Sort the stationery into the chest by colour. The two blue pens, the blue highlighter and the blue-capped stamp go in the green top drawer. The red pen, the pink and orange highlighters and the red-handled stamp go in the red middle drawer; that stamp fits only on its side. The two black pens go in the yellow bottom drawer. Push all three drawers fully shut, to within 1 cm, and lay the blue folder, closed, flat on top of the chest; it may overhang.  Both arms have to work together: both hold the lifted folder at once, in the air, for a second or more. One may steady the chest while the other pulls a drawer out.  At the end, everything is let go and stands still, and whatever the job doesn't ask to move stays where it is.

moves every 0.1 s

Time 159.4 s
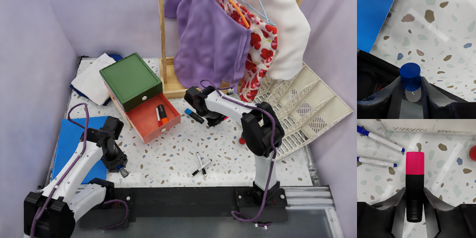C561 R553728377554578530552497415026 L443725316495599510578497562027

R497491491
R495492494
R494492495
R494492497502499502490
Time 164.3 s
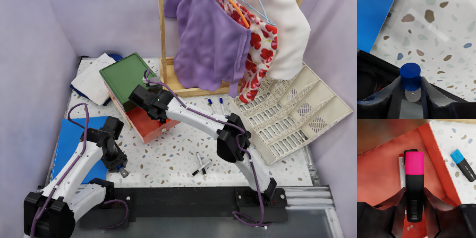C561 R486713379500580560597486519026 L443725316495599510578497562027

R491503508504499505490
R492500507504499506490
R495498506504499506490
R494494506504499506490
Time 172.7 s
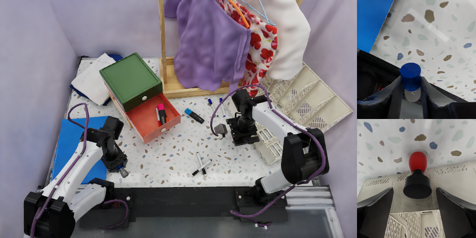C561 R577729354506600498478504597069 L443725316495599510578497562026

R498504505
R498502503502500501500
R498500504
R498499505
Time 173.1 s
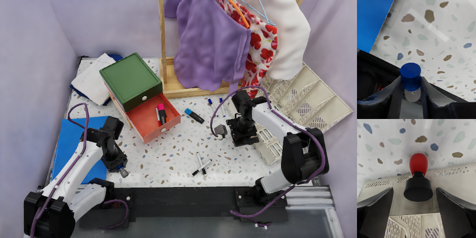C561 R577730353506600498478504597069 L443725316495599510578497562026

R498499505
R498499505
R498499505502500501460
R498499504502500501460
R498499504501500501460
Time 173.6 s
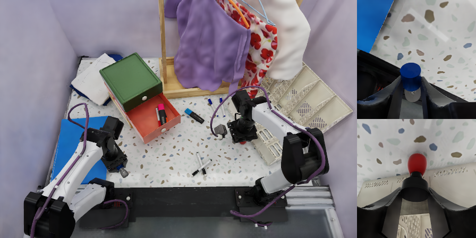C561 R577730354506600498478503597039 L443725316495599510578497562026

R498499503501500501461
R498499502501500501461
R499499502501500501461
R499490502
R499480501
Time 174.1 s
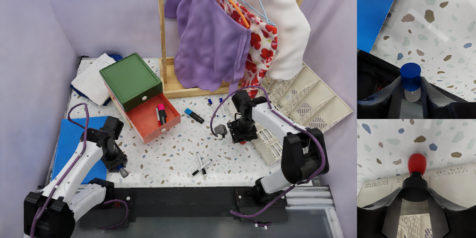C561 R576730354506600498478503597039 L443725316495599510578497562026

R499458502
R499439501
R501448497
R503466491
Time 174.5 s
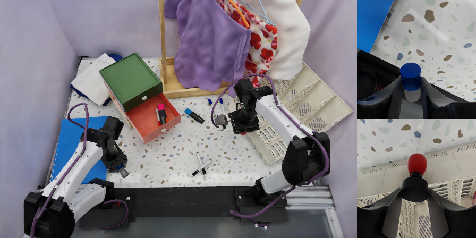C561 R575716359504600504478497597039 L443725316495599510578497562026

R505487484495500498490
R504495486495500498490
R503495492
R502495495
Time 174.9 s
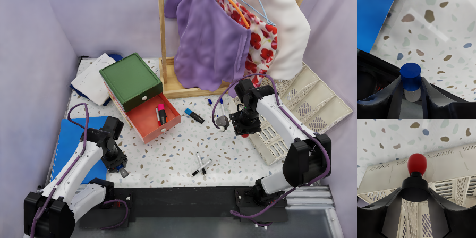C561 R576715355505600499478502597039 L443725316495599510578497562026

R501495497
R501495499
R500495501
R500496501
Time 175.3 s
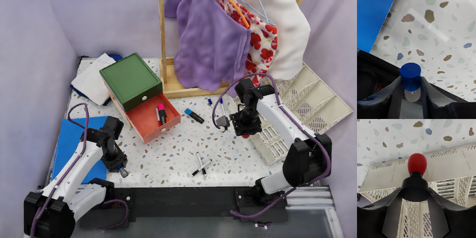C561 R576715355506600498478503597039 L443725316495599510578497562026

R500498501
hold
hold
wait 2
R486492501501505506490
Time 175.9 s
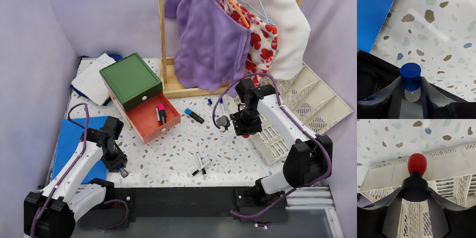C561 R576714355505600499478502597039 L443725316495599510578497562026

R472484502502510513490
R459476502502514519490
R450474500502516522490
R448475496500517524490
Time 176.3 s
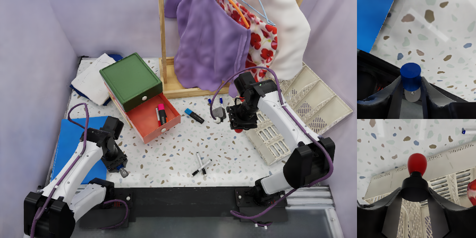C561 R568708357494600504487495599039 L443725316495599510578497562026

R447476495499518525490
R448477496499518526490
R447477498500518527490
R447477501501517527490
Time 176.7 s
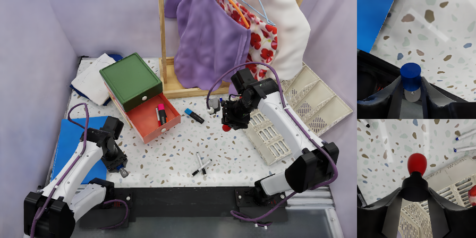C561 R555701356475597506504495600039 L443725316495599510578497562026

R446475506503517528490
R447475509504517529490
R447475511505517529490
R449478511505516530490
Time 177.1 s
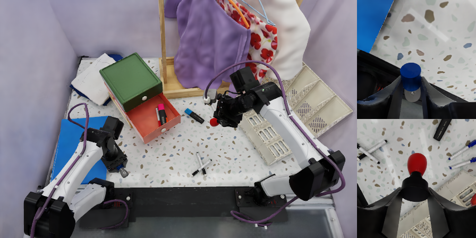C561 R541693357455587517524493597039 L443725316495599510578497562026

R450482510504515529490
R451484511504515529490
R450481514505514530490
R449480515506514529490
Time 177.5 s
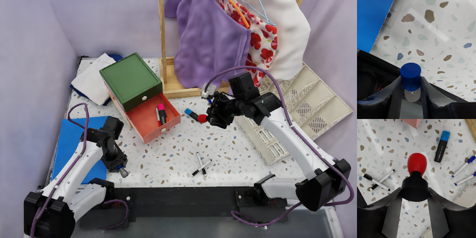C561 R531689358440576527539498592039 L443725316495599510578497562026

R449478516506513529490
R449478517506512527490
R451480518506513525490
R451481519505512522490
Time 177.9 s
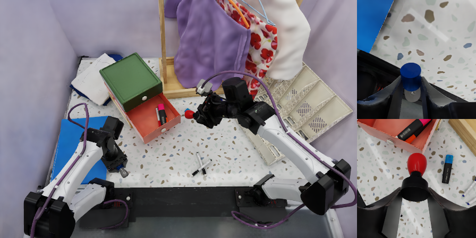C561 R519686359431564534547504588039 L443725316495599510578497562026

R451483519505511520490
R451486519504510517490
R451493519502509514490
R451498518501508511490
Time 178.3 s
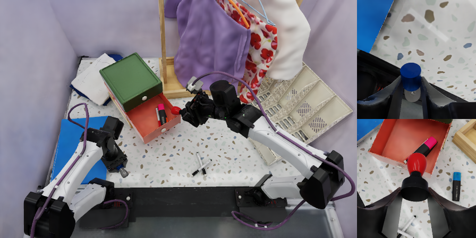C561 R505684361426555540553510584039 L443725316495599510578497562026

R450497518501506510490
R448493518501505508490
R446488519502503508490
R445489518501502506490
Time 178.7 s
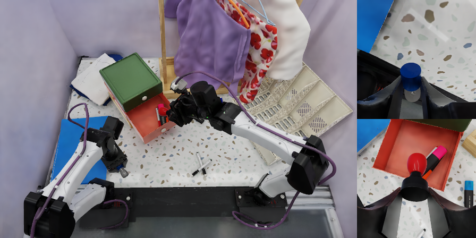C561 R493688363427556539555514582039 L443725316495599510578497562026

R445494516500501504490
R446499514498500502490
R447504511497500501490
R450508508496500499490
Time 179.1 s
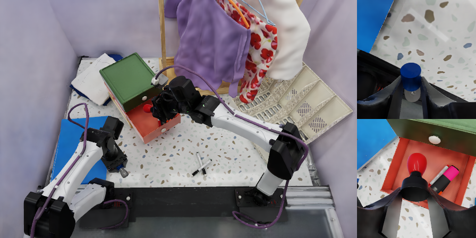C561 R477688366427558537554516582039 L443725316495599510578497562026

R452510507495499499490
R462511506496500499490
R473512505
R484514504
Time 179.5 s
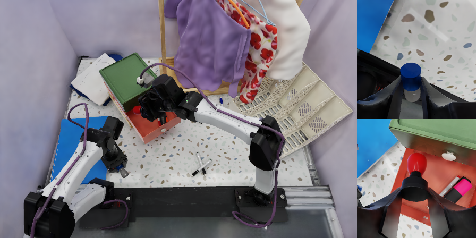C561 R468693367429563533554518582039 L443725316495599510578497562026

R487513504
R486517505501500503490
R486524505502500504490
R486531505502500504490
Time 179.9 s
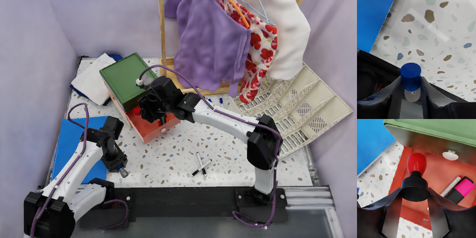C561 R468697368430564533555518582039 L443725316495599510578497562026

R487534505502500504490
R486526505502500504490
R485519506503500505490
R486514505503500506490
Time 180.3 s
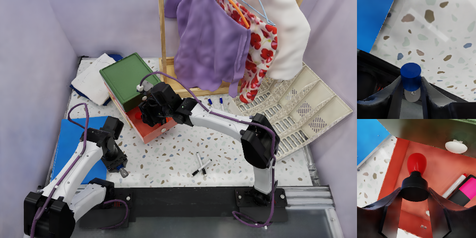C561 R467705368431565532555518582039 L443725316495599510578497562026

R488514505503500506490
R489516503503500505490
R489513503502500505490
R490512503502500504490
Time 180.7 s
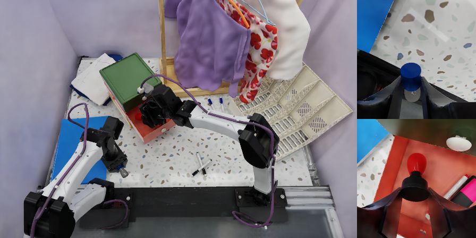C561 R467708368430564532555518582039 L443725316495599510578497562026

R491511502502500504490
R493513501502500504490
R494514500502500504490
R493510501502500504490
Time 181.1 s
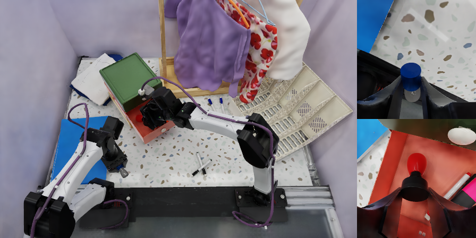C561 R468710368430564532555518582039 L443725316495599510578497562026

R491505502502500505490
R491504502502500504515
R492504502502500504515
R492504502502500504514
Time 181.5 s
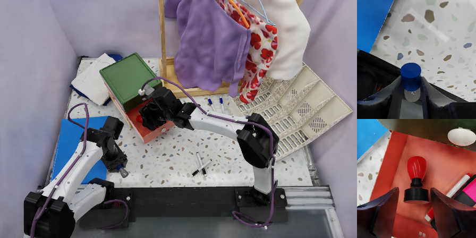C561 R467710368430563533555518582052 L443725316495599510578497562026

R492504501502500504500
R493505501501500503500
R493503501
R495502500
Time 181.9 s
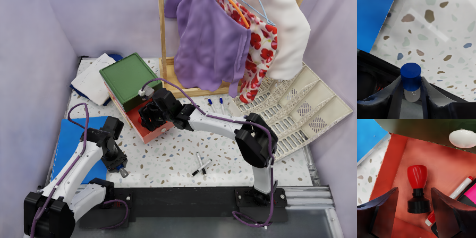C561 R466711368429562533555519582053 L443725316495599510578497562026

R497500500
R499498500
R500499500
hold
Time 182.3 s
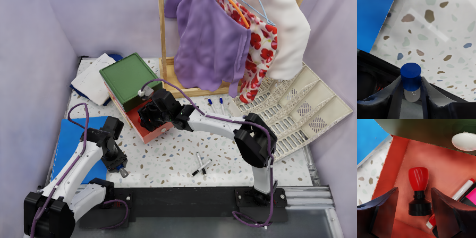C561 R465711368428561534554519582053 L443725316495599510578497562026

hold
R501485499
R502470498
R503451497
R503430497
R512431491502501500500
